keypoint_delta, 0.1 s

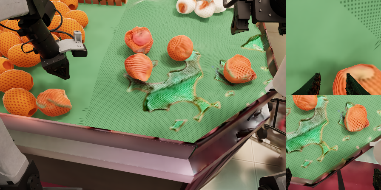R 223 248 354, 0 87 49, 100 2 -5, 94. L -267 466 454, 12 99 1, 41 -4 -91, 32. Camera 559, -3 79 61, 100 3 0

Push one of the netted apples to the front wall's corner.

L518519491486503515486498506
